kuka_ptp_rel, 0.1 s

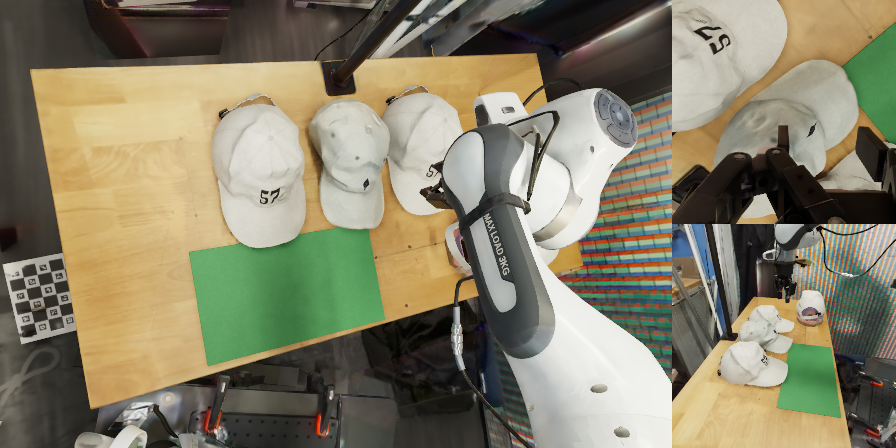R joints -10 17 -1 -101 1 119 -79, 632 -124 232, 2 -1 -100, -92 38 -2, 50. Camera 383 292 886, 19 -35 -92, 15 -91 38

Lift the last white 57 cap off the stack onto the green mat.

PTP_REL {A1 -0.70, A2 0.29, A3 -0.07, A4 0.46, A5 0.13, A6 -0.27, A7 -1.81}
GRIP(50.1)
